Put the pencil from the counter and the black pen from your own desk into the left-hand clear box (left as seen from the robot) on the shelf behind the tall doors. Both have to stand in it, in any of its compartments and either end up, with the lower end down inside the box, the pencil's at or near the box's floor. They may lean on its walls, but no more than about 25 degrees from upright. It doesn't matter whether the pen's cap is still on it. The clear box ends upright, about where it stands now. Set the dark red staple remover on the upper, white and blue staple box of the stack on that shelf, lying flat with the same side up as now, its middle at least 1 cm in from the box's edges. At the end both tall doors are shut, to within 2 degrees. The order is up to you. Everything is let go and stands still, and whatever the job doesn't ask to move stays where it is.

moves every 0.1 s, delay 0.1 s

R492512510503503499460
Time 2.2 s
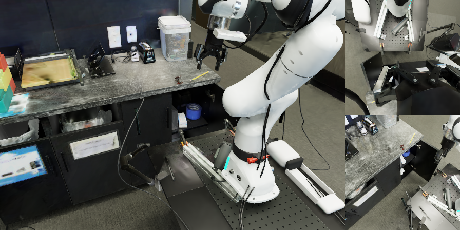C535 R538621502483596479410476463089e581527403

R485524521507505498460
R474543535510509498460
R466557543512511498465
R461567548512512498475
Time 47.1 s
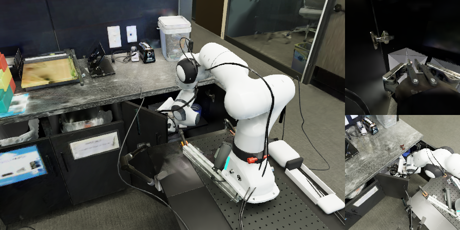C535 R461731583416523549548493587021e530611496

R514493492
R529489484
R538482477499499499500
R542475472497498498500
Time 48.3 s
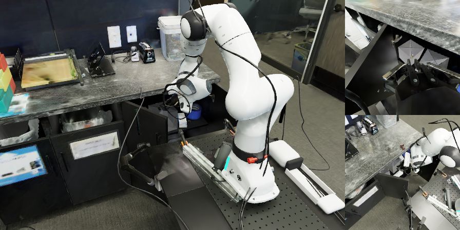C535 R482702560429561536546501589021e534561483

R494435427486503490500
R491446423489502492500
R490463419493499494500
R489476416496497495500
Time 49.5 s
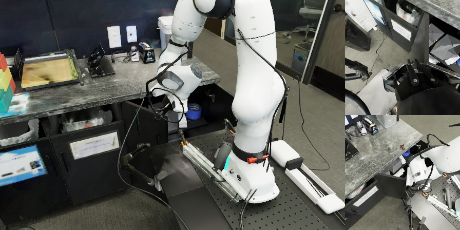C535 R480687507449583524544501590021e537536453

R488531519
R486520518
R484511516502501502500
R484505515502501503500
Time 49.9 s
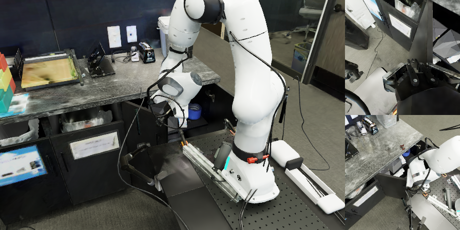C535 R482696508451584524544500590021e532540457

R484503514502501503500
R488504512501501502500
R493505508
R497505504
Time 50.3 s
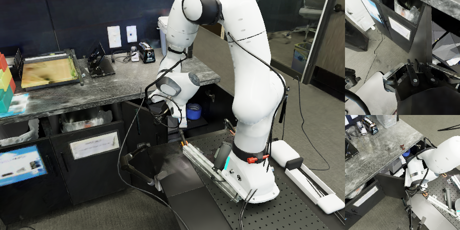C535 R478696511449582525545500589021e530541458

R499503501
hold
R501498499
R501498499
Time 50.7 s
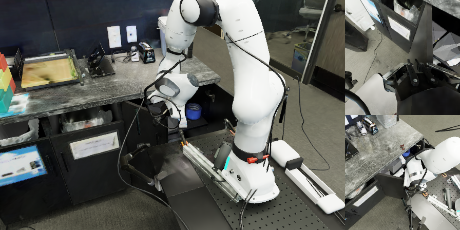C535 R477697512449582526545500589021e529543459

R501498499
R501498499
R501498499
R501498499
R501498499
R501498499
R511498514500502501480
R522499529500503501480
R533501549501507502483
R539503563501511503494
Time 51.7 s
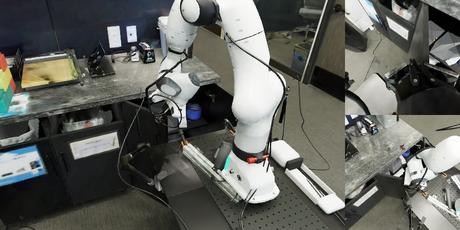C535 R482697517450582527548500588000e531543461

R537506572502515504500
R534510577502517503500
R526513580502518503500
R518516581502518503500
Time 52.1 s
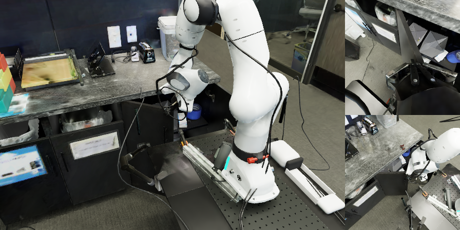C535 R492696535451579537560500580000e534545466

R508518583502518503500
R502519584502518502500
R497520577501517502500
R494520571501516500500
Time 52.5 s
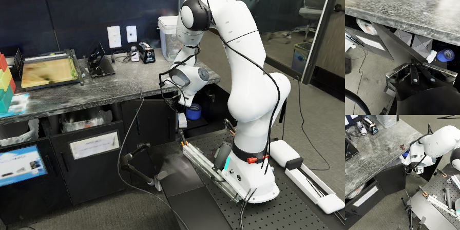C535 R496697557455576547573500569000e532552474

R492519558501513500500
R492517549500511499500
R492515540500509499500
R493514535500509499500
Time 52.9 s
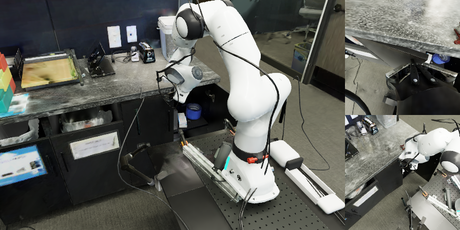C535 R493699573459574553580501560000e529560480

R496512525500507499500
R499511517499505499500
R501510510499503499500
R502508506e494510503
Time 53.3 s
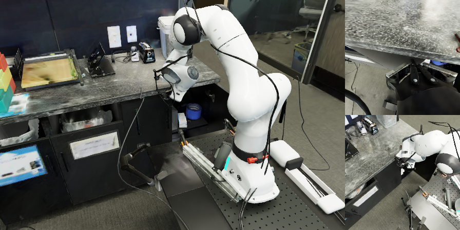C535 R492701580462574556583501556000e527565482

R502507505
R502506504
R501506503
R499505501
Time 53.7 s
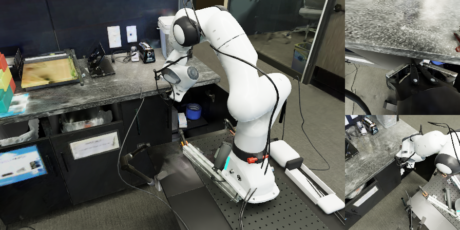C535 R492702581463574556584501554000e527566482

R499503500
hold
hold
hold
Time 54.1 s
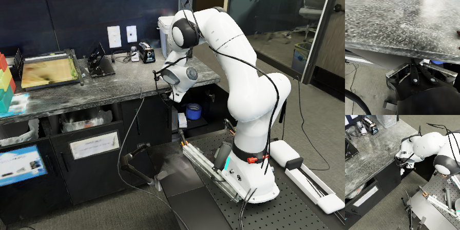C535 R492703581464574556584500554000e526568483

hold
hold
hold
hold
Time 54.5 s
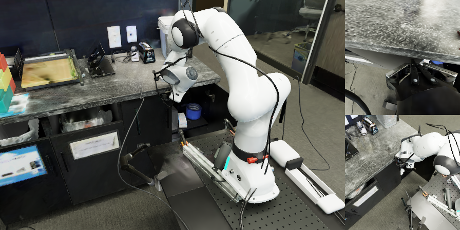C535 R492703581464575556584500554000e525568482

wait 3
R506486491500500500540
R513473481500500500540
R524459474502503502540
R532449467505506503540
